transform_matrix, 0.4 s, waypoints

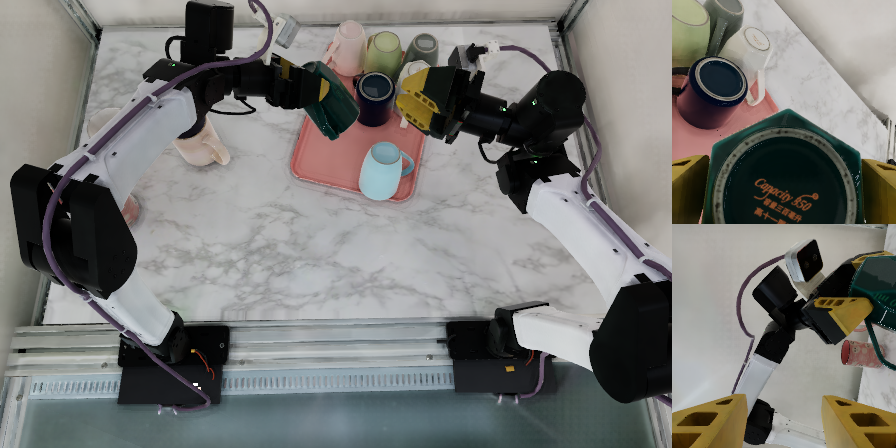R 322 -99 320, 31 95 6, 13 2 -99, 38. L 415 34 227, 24 -88 -42, -71 -45 55, 72. Camera -34 7 810, 32 -1 -95, -2 -100 0
right matrix: 0.942 0.129 0.310 0.322 -0.315 0.019 0.949 -0.099 0.116 -0.992 0.059 0.320; gripper: 0.038
left matrix: 0.668 -0.705 0.238 0.415 -0.162 -0.451 -0.878 0.034 0.726 0.548 -0.415 0.227; gripper: 0.072

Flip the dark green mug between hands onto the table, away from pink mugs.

right matrix: 0.943 0.071 0.324 0.317 -0.324 -0.013 0.946 -0.086 0.071 -0.997 0.010 0.292
left matrix: 0.816 -0.414 0.403 0.363 0.358 -0.185 -0.915 0.050 0.453 0.891 -0.003 0.327; gripper: 0.032
